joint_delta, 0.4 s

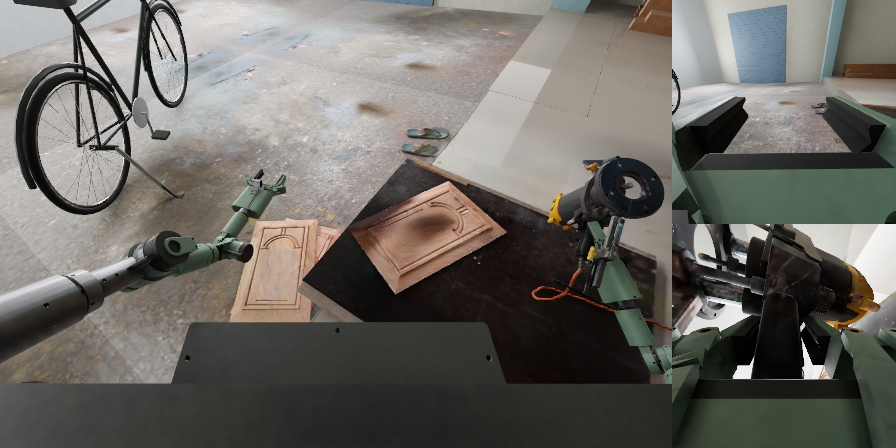R joints 88 -73 -47 -38 -28 -70 120, 589 -691 228, 96 10 26, 28 -25 -93, 41. L joints 34 97 -137 10 38 -44 4, 890 230 165, 94 -34 0, -34 -94 0, 75. Torso joints 10. Base. Camera 106 1 868, 62 0 -79, 0 -100 0

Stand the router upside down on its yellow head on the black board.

R492501494493499506514459 B500500500
